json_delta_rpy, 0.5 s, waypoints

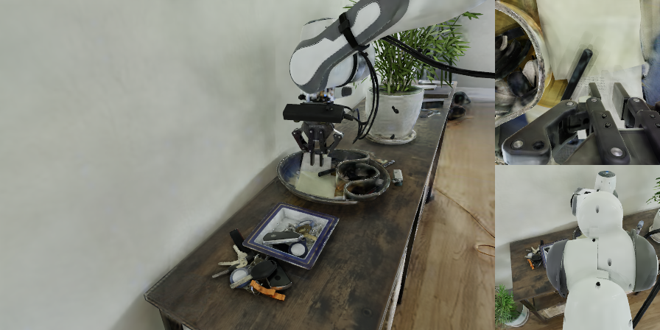R 697 -290 49, 0 0 -100, 99 15 0, 20. Camera 400 420 427, 54 -71 -45, -82 -57 -8

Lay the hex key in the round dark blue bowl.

{"arm": {"position": {"x": -27.3, "y": -26.2, "z": 48.2}, "rotation": {"roll": -0.2, "pitch": -0.1, "yaw": -4.7}}}
